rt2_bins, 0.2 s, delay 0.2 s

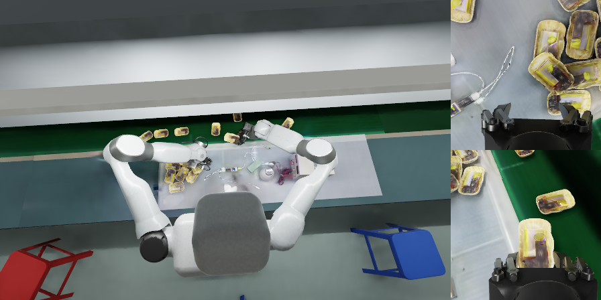R 558 -113 77, 18 46 -87, 93 -36 0, 58. L 419 95 102, 11 -2 -99, 47 88 4, 82. Camera 53 -32 1374, 32 -1 -95, -6 -100 -1

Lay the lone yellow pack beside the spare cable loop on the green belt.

0 137 114 125 130 128 101 141 125 132 127 130 127 142 22
